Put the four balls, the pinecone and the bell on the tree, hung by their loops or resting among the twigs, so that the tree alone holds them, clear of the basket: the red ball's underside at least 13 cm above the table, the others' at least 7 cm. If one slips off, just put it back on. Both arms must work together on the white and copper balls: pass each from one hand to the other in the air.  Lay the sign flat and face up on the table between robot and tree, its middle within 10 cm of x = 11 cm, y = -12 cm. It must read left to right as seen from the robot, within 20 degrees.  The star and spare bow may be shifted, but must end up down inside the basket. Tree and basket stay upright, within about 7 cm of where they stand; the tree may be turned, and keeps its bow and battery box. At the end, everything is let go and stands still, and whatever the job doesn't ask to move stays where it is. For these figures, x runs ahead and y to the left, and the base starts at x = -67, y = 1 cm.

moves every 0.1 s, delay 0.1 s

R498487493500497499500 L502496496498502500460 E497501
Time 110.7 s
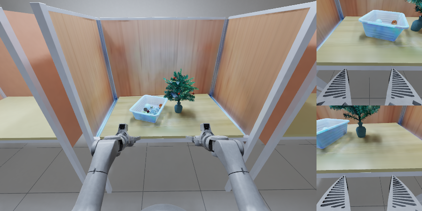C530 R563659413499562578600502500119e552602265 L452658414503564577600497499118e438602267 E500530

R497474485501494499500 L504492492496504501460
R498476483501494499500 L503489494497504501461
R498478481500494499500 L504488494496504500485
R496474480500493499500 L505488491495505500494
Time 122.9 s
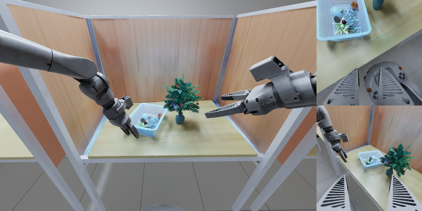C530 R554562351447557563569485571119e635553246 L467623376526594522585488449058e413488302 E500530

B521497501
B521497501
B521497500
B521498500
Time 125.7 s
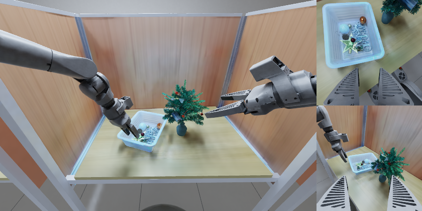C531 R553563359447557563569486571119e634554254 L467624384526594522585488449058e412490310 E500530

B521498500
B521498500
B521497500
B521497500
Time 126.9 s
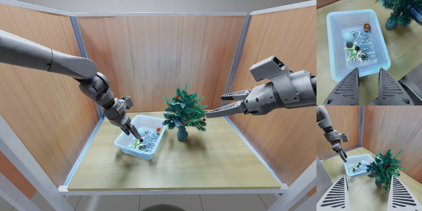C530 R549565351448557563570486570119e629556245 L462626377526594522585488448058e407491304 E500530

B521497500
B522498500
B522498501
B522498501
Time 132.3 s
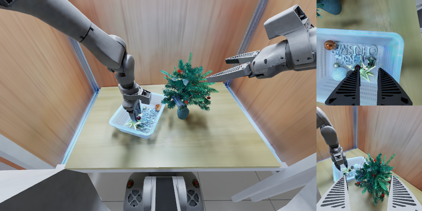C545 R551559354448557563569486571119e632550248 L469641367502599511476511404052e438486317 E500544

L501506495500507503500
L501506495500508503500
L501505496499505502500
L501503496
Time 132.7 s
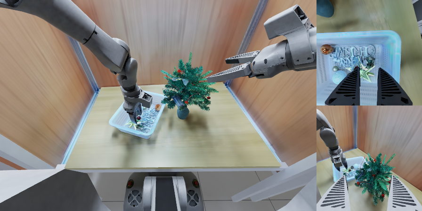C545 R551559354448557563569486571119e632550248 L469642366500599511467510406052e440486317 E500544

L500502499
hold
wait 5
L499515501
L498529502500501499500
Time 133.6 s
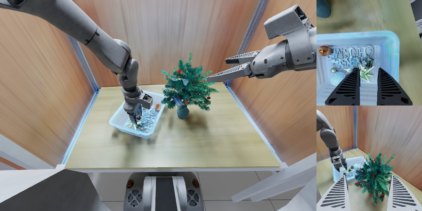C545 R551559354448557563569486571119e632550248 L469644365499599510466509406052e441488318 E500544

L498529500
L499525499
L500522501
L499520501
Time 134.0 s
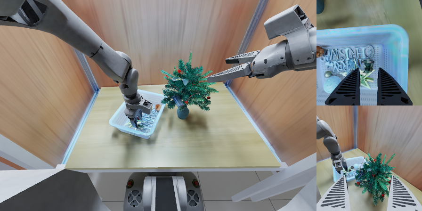C545 R551559354448557563569486571119e632550248 L469654366500599510465510407052e442495321 E500544

L499517501
L499512501
L499509500
L499508501
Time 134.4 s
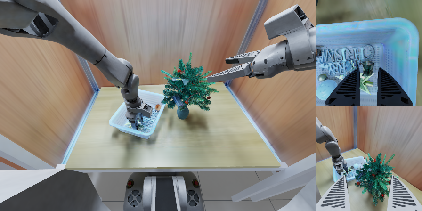C545 R551559354448557563569486571119e632550248 L469660366500600510465509407052e443500323 E500544

L500508501
L500507501
L500506501
L500506501
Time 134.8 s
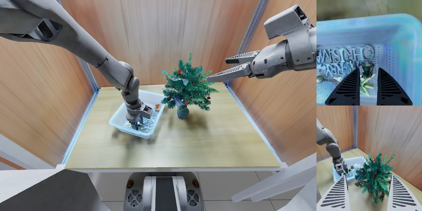C545 R551559354448557563569486571119e632550248 L468663366500600510465509407052e444502323 E500544

L500506501
L500504501
L499502501
hold
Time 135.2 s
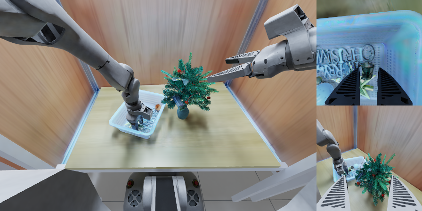C545 R551559354448557563569486571119e632550248 L469664366500600510465509407052e444504324 E500544

hold
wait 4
L500500501500500500468
L500500501500500500468
L500500500500500500487
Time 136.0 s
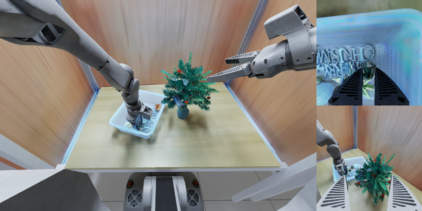C545 R551559354448557563569486571119e632550248 L468665367500599510465510407033e444503324 E500544

L500500499500500500488
L500500499500500500488
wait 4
L500481499
L500463497
L500448500
L500443501501499500490
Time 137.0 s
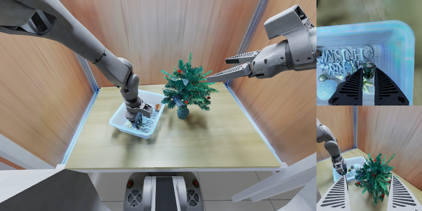C545 R551559354448557563569486571119e632550248 L469656365500600510465509407033e442497322 E500544

L506442504501495498490
L513442506500492496490
L520444509500488494490
L523446511500486493490
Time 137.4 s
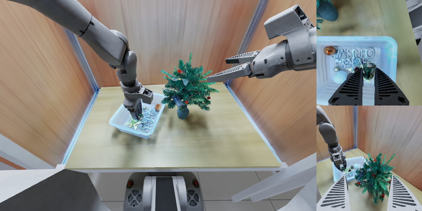C545 R551559354448557563569486571119e632550248 L472634365503600509473510404033e439481315 E500544

L525448511500485493490
L526449511500485492490
L526449511500485492490
L527450510499485493490
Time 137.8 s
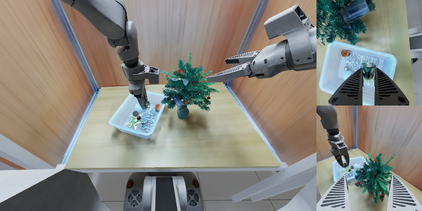C545 R551559354448557563569486571119e632550248 L483614368512599509495510401033e437472309 E500544

L529451510499485493490
L530452509500485493490
L531453508500485493490
L532454508500486493490
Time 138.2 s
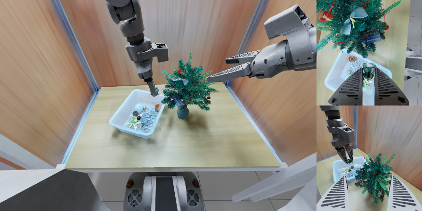C545 R551559354448557563569486571119e632550248 L496596370521597511518507402033e438466304 E500544

L533455508500486493490
L535456507500485493490
L537458507499486493490
L539460506499486493490
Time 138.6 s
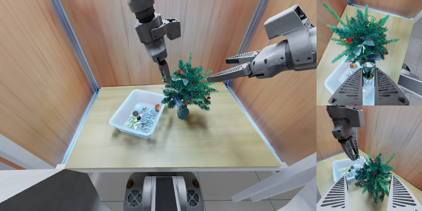C545 R551559354448557563569486571119e632550248 L510578373529595514539502408033e442462300 E500544

L542463506500486494490
L544466506500486494490
L541476506500488494490
L537484507500491495490
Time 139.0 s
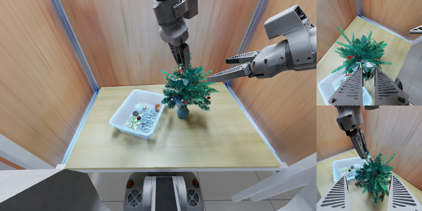C545 R551559354448557563569486571119e632550248 L527565375534592519557496418033e451460298 E500544

L536488506500492496490
L531500507500491496490
L524510508500492496490
L519512509500494497490
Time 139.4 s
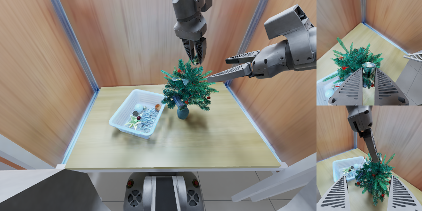C545 R551559354448557563569486571119e632550248 L540562377537590524567492426033e460461298 E500544

L517510506499496497490
L512510505499496498490
L507510505500497498490
L506508504500498498490
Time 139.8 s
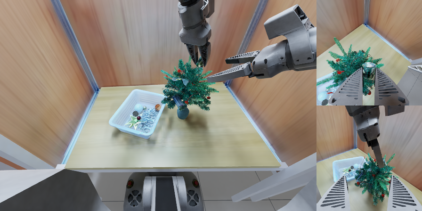C545 R551559354448557563569486571119e632550248 L545566380539589526571489431033e463463300 E500544

L504506502
L504505503500498499490
L504504503
L504505501500498499490
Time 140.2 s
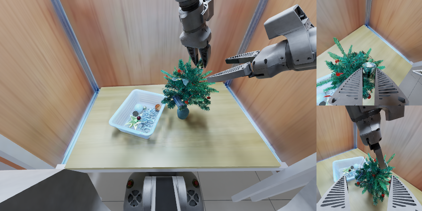C545 R551559354448557563569486571119e632550248 L546568382539588527573488432033e463465301 E500544

L504505501e495505507
L503505501499499499490e494506507
L501503500
hold
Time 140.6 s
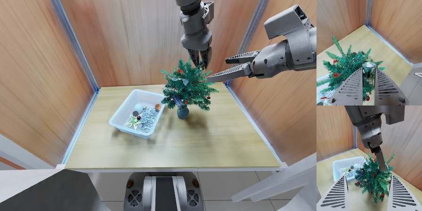C545 R551559354448557563569486571119e632550248 L548570382540588527574487434033e462466303 E500544

hold
hold
L504512502
L506523504
L505523503
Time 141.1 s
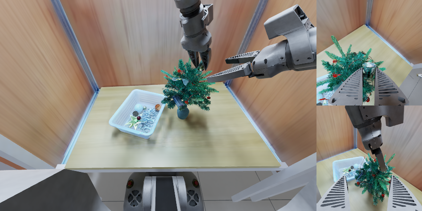C545 R551559354448557563569486571119e632550248 L548573383540588527574487434033e462467304 E500544

L504519502
L504517502501500499490e497509508
L504515501e496508508
L504511500
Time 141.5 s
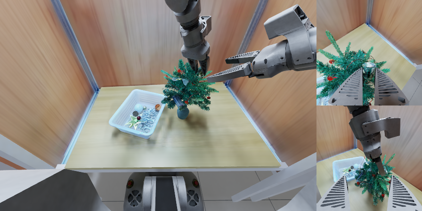C545 R551559354448557563569486571119e632550248 L549581384540587528574487434033e463471307 E500544

L504507500
L503506500
L503506501
L503506500
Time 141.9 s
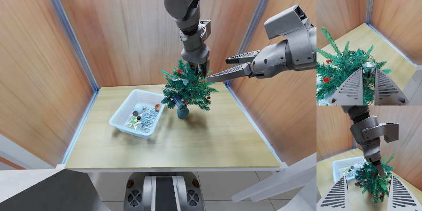C545 R551559354448557563569486571119e632550248 L550583384540587528574487434033e463473308 E500544

L503506500
L502505502
L501505502
L501503501
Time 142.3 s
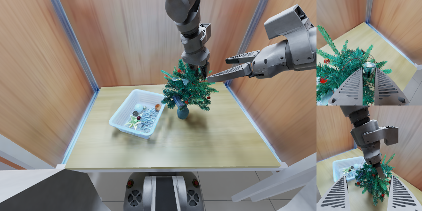C545 R551559354448557563569486571119e632550248 L551586384540587528574487434033e463474309 E500544

hold
hold
hold
L501500500500500500514
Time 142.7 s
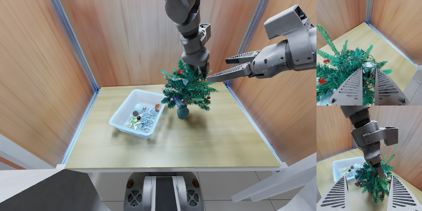C545 R551559354448557563569486571119e632550248 L551586384540587528574487434033e463474309 E500544

L501500500500500500512
L501500500500500500509
hold
hold
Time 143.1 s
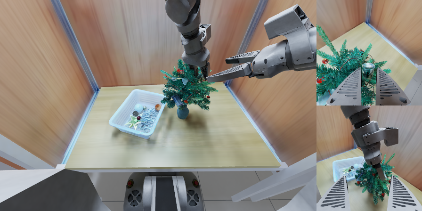C545 R551559354448557563569486571119e632550248 L551586384540587528574487434042e463474309 E500544

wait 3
L495489496
L490478493
L481464491
L476454490500501501500
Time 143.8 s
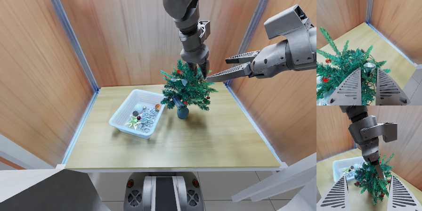C545 R551559354448557563569486571119e632550248 L548582382540587527574487434042e461471307 E500544

L471461495500502502500
L470471499501502502500
L468478501501502503500
L466489500501503503500
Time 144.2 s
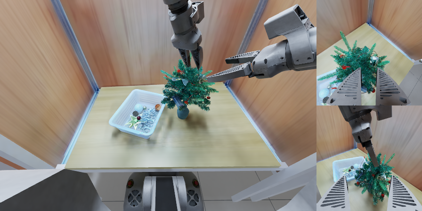C545 R551559354448557563569486571119e632550248 L537569380538589526573489432042e453464302 E500544

L464498499500503503500
L464503497500503503500
L466508497500502503500
L468514497500502503500
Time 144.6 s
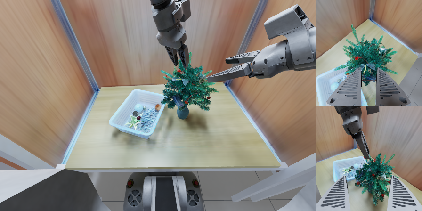C545 R551559354448557563569486571119e632550248 L523569380535590525570493429042e445462301 E500544

L469516497500503503500
L472519496500503502500
L473522496500503502500
L474524496500503502500
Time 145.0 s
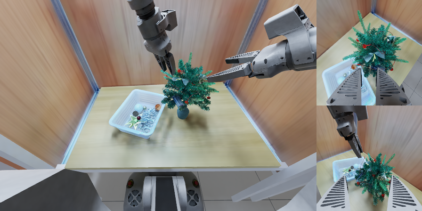C545 R551559354448557563569486571119e632550248 L510576380531592525568497426042e437463301 E500544

L476525497500502502500
L478527497499502503500
L478527496499503503500
L479528496500503502500e484513506
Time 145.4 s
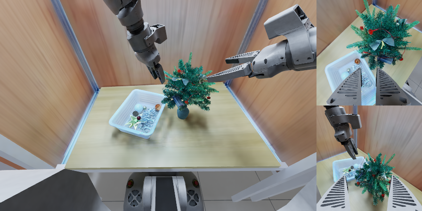C545 R551559354448557563569486571119e632550248 L499587379528593524565500424042e432466302 E500544

L480529497500503502500e484514507
L479530497500502502500
L480530497499502503500
L481530497499503503500
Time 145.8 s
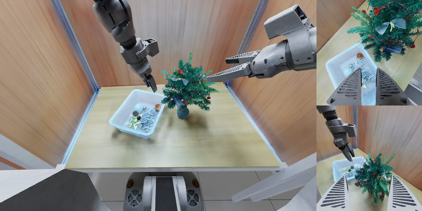C545 R551559354448557563569486571119e632550248 L490599378525594523562503422042e426471305 E500544

L481530498500503502500
L482531497500502502500
L483531497499502502500
L483531498500503503500
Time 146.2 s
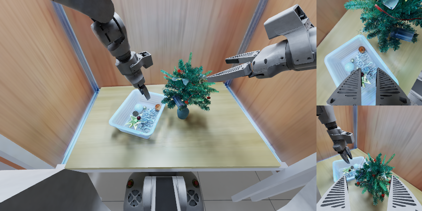C545 R551559354448557563569486571119e632550248 L481611378522595522559505420042e424477308 E500544

L483531499500503503500
L484532499500503502500
L483532499499503502500
L484531500499502502500
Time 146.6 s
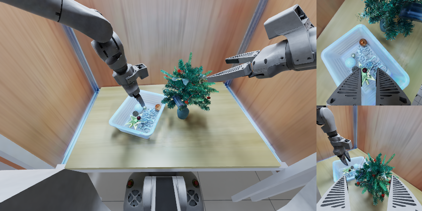C545 R551559354448557563569486571119e632550248 L474624378518596521555508417042e423483311 E500545

L486528501500502502500
L489524500500502502500
L492519500
L494515500500501501500
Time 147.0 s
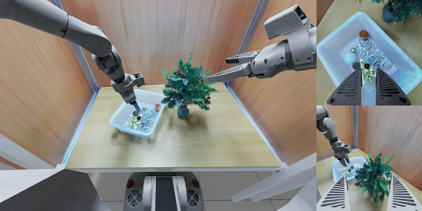C545 R551559354448557563569486571119e632550248 L468634378516597521553509416042e423488314 E500545

L495512500
L496510501500501501500
L496508501
L498506500
